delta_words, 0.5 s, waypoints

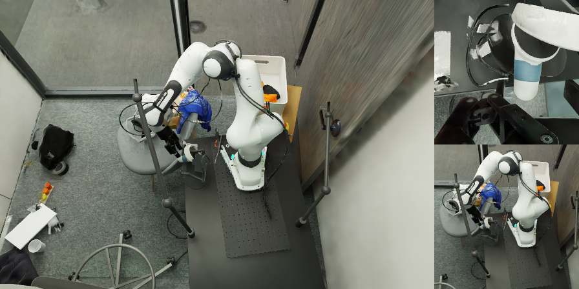R -194 1391 661, 49 73 -47, -4 -52 -85, 66. Camera 1586, 0 89 45, 100 0 0

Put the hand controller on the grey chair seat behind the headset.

R right 14 down 33 near 21 cw 1 close 1
